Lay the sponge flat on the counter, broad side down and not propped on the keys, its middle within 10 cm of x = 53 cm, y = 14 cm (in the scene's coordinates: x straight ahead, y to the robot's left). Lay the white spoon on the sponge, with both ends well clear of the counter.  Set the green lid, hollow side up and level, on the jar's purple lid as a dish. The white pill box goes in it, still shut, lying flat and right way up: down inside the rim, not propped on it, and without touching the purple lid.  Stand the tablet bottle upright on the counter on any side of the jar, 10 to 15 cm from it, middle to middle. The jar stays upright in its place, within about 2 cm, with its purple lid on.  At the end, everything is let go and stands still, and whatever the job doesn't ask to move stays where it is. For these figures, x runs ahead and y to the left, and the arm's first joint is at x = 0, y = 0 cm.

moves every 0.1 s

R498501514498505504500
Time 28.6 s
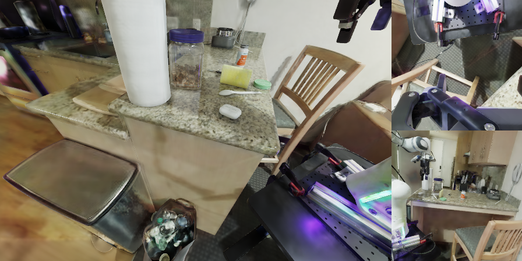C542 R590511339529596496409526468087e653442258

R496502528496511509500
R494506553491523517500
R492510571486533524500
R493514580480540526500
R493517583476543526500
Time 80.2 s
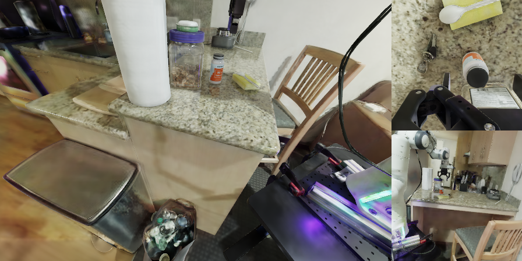C542 R532518396501600500492500400078e623437319

R496499500
R496499501
R497500501
hold
hold
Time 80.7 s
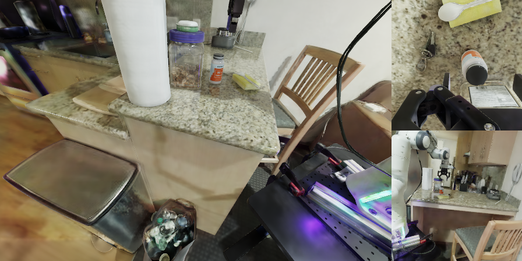C542 R531518396500600499493499400078e623438320

hold
hold
hold
hold
hold
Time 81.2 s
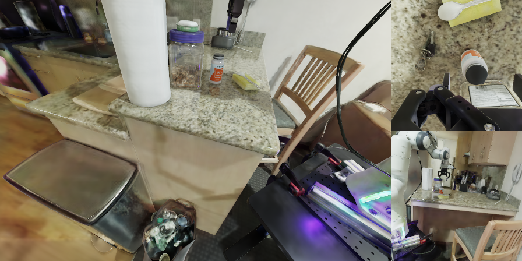C542 R531518396500600499493499400078e623438321

hold
hold
hold
hold
hold
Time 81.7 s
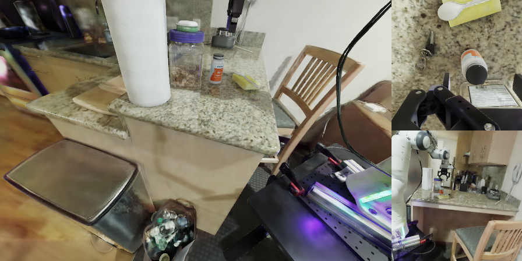C542 R531518396500600499493499400078e623438321

hold
hold
hold
hold
hold
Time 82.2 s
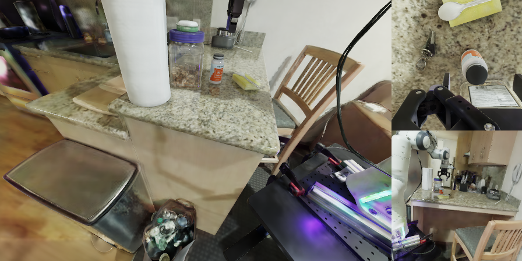C542 R531518396500600499493499400078e623438321

done
